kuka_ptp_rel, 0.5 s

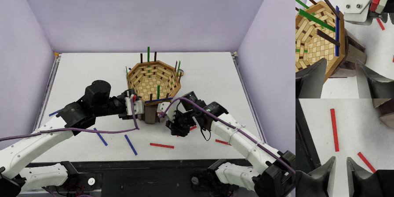R joints 33 65 52 -50 -24 -35, 178 -127 144, 13 57 -81, 97 -26 -2, 16. L joints -46 65 60 -17 22 40, 223 9 286, 32 -88 -36, -87 -11 -49, 44. Camera -169 -10 927, 55 -1 -84, -1 -100 1

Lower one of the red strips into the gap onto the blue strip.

R: PTP_REL {A1 5.39, A2 5.99, A3 -12.29, A4 10.88, A5 4.05, A6 0.62}
R: GRIP(31.8)
L: PTP_REL {A1 0.52, A2 0.60, A3 0.31, A4 -0.14, A5 -0.19, A6 0.01}
L: GRIP(44.4)
